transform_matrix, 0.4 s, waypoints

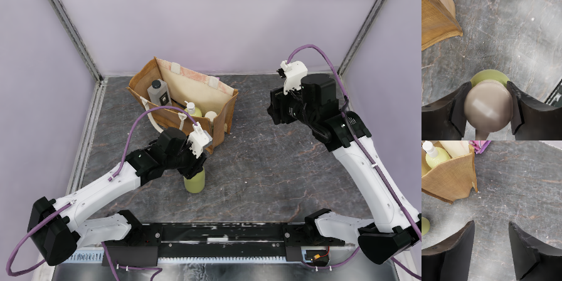R 306 -165 343, 78 37 -51, 43 -90 0, 43. L 208 82 166, 42 -60 -69, -82 -57 1, 47. Camera -171 18 979, 50 2 -87, 0 -100 -2
right matrix: 0.459 0.428 0.779 0.306 0.213 -0.904 0.371 -0.165 0.863 -0.005 -0.506 0.343; gripper: 0.043
left matrix: 0.397 -0.818 0.415 0.208 -0.559 -0.575 -0.598 0.082 0.728 0.006 -0.685 0.166; gripper: 0.047

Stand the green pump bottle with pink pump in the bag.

right matrix: 0.459 0.428 0.779 0.306 0.213 -0.904 0.371 -0.165 0.862 -0.005 -0.506 0.343
left matrix: 0.370 -0.781 0.503 0.227 -0.475 -0.624 -0.620 0.093 0.798 -0.010 -0.602 0.280; gripper: 0.001
